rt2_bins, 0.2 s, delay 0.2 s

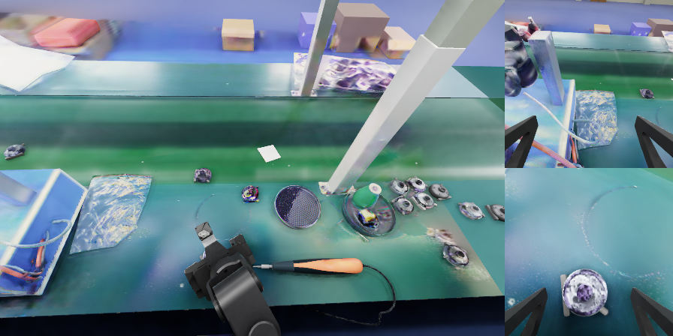R 377 -92 34, 53 33 -78, 52 -85 0, 86. L 357 239 261, 94 -1 -35, 0 -100 4, 99. Camera 258 -157 541, 59 -5 -81, -4 -100 3

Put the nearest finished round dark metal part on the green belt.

0 129 129 123 128 128 128 33 128 128 128 128 128 128 2
